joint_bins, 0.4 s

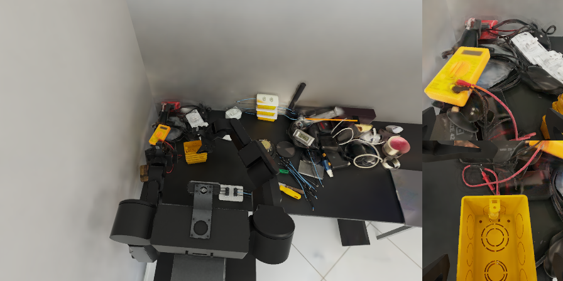R joints -55 3 46 -49 -44 73 53, 483 76 137, -15 66 -74, 97 24 1, 89. L joints -2 -5 3 113 5 0 -42, 443 233 143, 94 1 -35, 1 -100 0, 99. Camera -173 -35 1221, 53 3 -85, 7 -100 1

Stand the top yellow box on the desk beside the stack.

126 129 139 126 130 121 116 231 128 128 128 128 128 128 128 253
